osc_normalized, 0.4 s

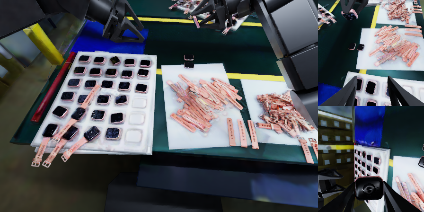R 685 -100 216, 23 80 -56, 3 -58 -81, 43. L 605 79 221, 11 -78 -61, -99 -9 -6, 48. Base. Camera 219 26 464, 51 0 -86, 0 -100 0

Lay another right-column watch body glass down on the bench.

[0.110, -0.152, -0.210, -0.333, -0.037, -0.041, 0.36, -0.091, 0.076, -0.189, 0.306, 0.021, -0.043, 0.01, 0.000, 0.000, 0.000]
